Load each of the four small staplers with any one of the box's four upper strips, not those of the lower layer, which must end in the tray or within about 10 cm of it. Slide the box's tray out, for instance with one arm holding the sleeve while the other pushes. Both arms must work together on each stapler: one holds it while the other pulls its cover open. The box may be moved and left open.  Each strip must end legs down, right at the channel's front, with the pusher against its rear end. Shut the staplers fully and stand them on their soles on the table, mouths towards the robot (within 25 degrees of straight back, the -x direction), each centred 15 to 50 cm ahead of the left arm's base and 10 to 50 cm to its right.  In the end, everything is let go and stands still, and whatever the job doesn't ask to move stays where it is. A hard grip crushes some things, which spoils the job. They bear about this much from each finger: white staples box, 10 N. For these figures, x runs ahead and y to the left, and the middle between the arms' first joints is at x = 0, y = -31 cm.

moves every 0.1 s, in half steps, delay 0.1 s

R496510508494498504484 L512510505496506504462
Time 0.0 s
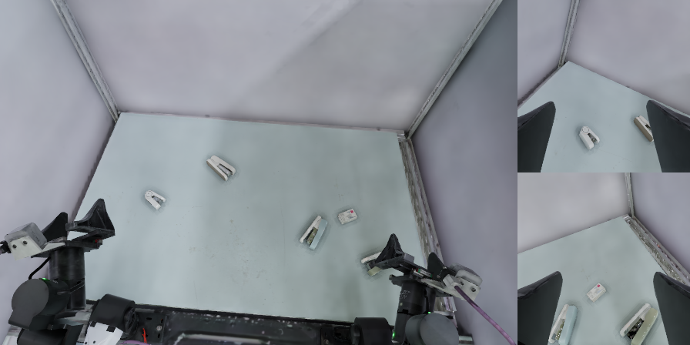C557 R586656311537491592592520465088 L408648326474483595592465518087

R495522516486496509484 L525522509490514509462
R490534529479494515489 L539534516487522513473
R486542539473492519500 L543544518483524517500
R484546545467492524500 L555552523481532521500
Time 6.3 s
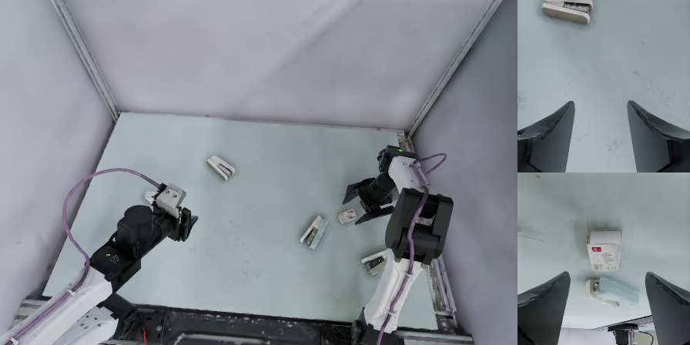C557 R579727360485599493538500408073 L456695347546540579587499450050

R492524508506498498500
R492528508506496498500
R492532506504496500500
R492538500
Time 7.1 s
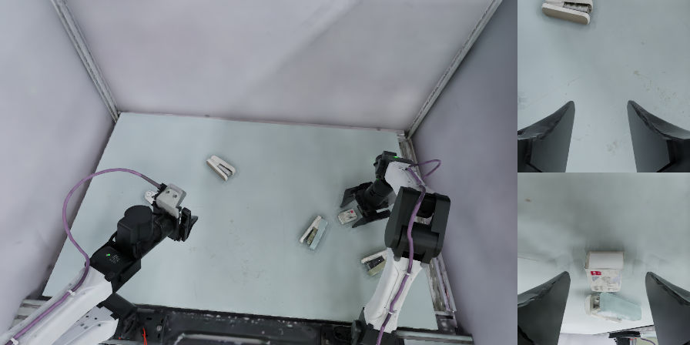C557 R578733360485599495538501407073 L456695347546540579587499450050

R492518498
R492514500500496500495
R492512500500498500495
R492512500502498500495
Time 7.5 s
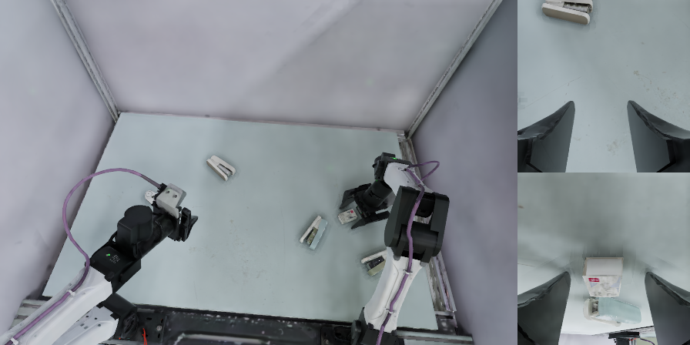C557 R578734359485599494538500407070 L456695347546540579587499450050

R492512500500496500495
R492512498500498500495
R494512498500498500495
R494512498500498500495
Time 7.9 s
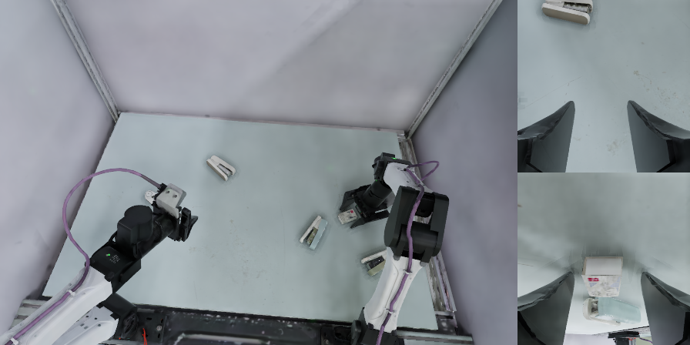C557 R578734359485599494538500407064 L456695347546540579587499450050

R494512498500498500495
R496510500500498500495
R496510500500498500495
R496510500502498498495
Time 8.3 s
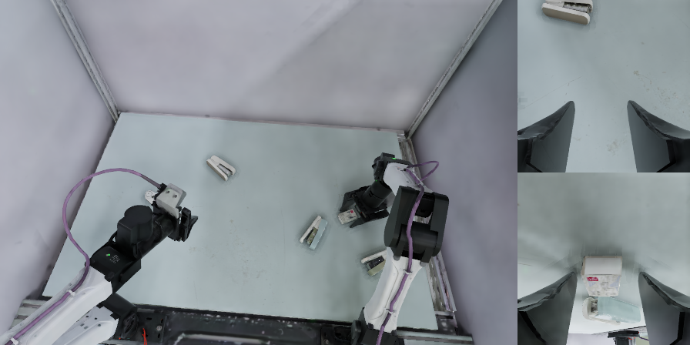C557 R578734359484599493538500407059 L456695347546540579587499450050

R498510502502498498495
R498510502502498498495
R498510502502498498495
R500510502502498498495
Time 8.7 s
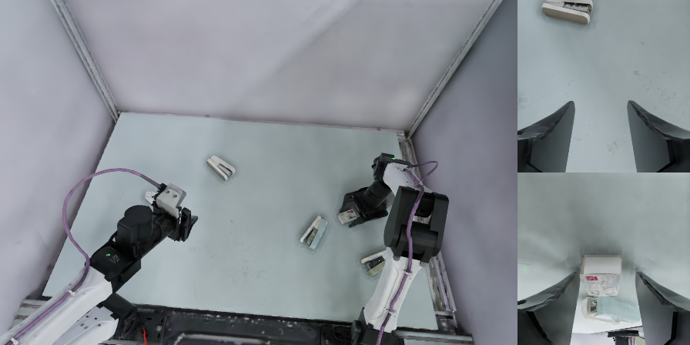C557 R577734359484599493538500408053 L456695347546540579587499450050

R500510504502498498495
R500512504502498498495
R500510504502498498495
R500510504502498498495
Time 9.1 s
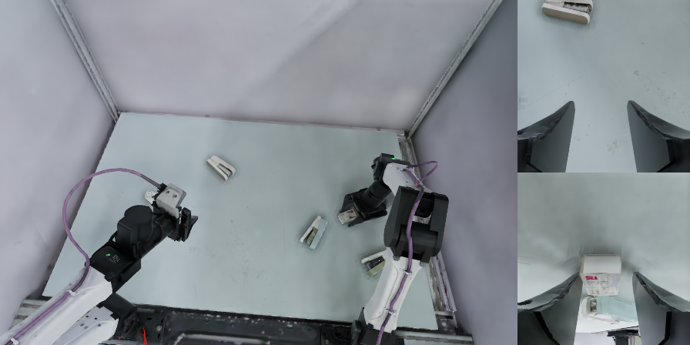C557 R577734359484598493538500408048 L456695347546540579587499450050

R502510504502498498495
R502510506502498498495
R502510506502498498495
R502510506
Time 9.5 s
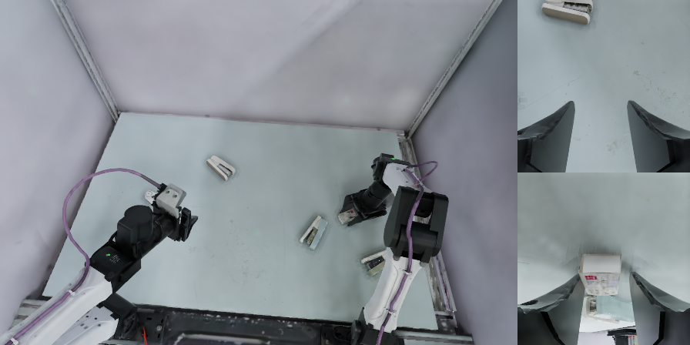C557 R577734358484598493538500408042 L456695347546540579587499450050

R502510506
R502510506
R502510506
R502510506
R502510506502498498495
R502510506502498498495
